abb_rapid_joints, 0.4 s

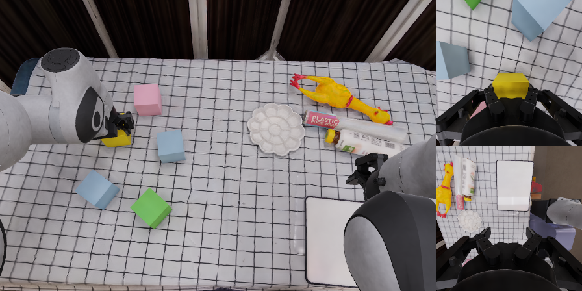R joints 0 -40 0 -153 1 113 45, 335 -245 314, 1 1 -100, -100 0 -1, 85. L joints 7 25 -1 -125 1 150 128, 556 307 55, 0 0 -100, -21 98 0, 64. Camera 225 0 831, 38 1 -93, 7 -100 2
T_ROB_R: MoveAbsJ [0.2,-40.5,0.1,-153.0,1.0,113.1,44.9], vmax, fine, tool0;
T_ROB_R: g_MoveTo 84.9;
T_ROB_L: MoveAbsJ [6.8,24.7,-1.1,-125.1,1.3,149.5,127.7], vmax, fine, tool0;
T_ROB_L: g_MoveTo 63.7;

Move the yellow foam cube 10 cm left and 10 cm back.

T_ROB_L: MoveAbsJ [6.9,25.4,-1.1,-125.2,1.3,150.3,127.7], vmax, fine, tool0;
T_ROB_L: g_MoveTo 84.7;
